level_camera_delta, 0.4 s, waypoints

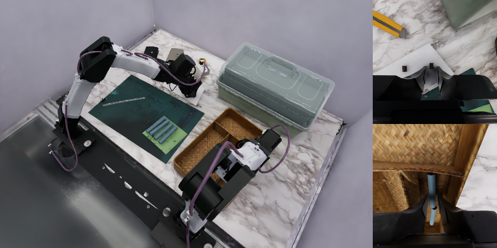R 218 808 287, 17 95 27, 77 4 -64, 25. L 32 805 673, 62 72 31, 44 0 -90, 26. Camera 831, 0 85 52, 100 0 0

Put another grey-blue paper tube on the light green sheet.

R500500500500500500493 L500500500500500500493
